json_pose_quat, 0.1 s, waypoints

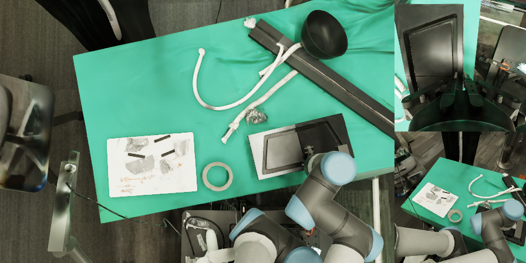R 277 -35 106, 1 -4 -100, -97 -26 1, 12. Camera 260 294 1218, 10 1 -99, 4 -100 -1
{"arm": {"position": [0.277, -0.035, 0.106], "rotation": [0.015, 0.794, -0.608, 0.016], "gripper": 0.012}}

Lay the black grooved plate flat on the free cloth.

{"arm": {"position": [0.268, -0.058, 0.068], "rotation": [0.025, 0.810, -0.585, 0.028], "gripper": 0.000}}
